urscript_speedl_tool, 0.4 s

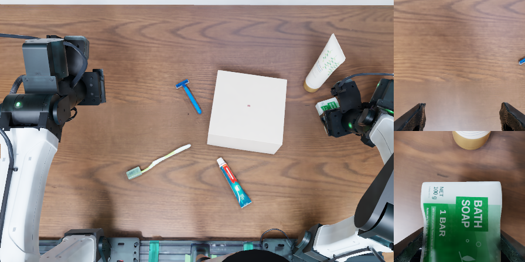R 370 835 333, -14 87 48, 96 0 29, 53. L -236 642 340, 2 77 64, 100 -1 -1, 61. Camera 895, 0 94 33, 100 0 0

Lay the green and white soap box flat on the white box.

speedl(in_tool([0.035, -0.032, -0.054, 0.04, -0.01, -0.10]), a=5) # right
rq_move(125) # right
speedl(in_tool([0.000, 0.000, 0.000, 0.00, 0.00, 0.00]), a=5) # left
rq_move(93) # left
